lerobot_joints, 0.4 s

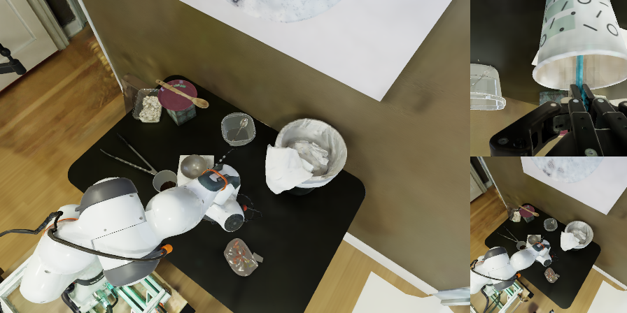R joints -63 33 38 -133 59 145 -144, 508 -77 126, 38 66 -65, -87 50 0, 7. Camera 164 -451 1291, 38 28 -88, 63 -78 2
{"j1.pos": -63.0, "j2.pos": 33.5, "j3.pos": 37.5, "j4.pos": -132.5, "j5.pos": 58.6, "j6.pos": 144.8, "j7.pos": -144.2, "grip.pos": 8}

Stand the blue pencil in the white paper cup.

{"j1.pos": -62.9, "j2.pos": 35.2, "j3.pos": 37.5, "j4.pos": -131.7, "j5.pos": 59.2, "j6.pos": 145.6, "j7.pos": -145.4, "grip.pos": 0}
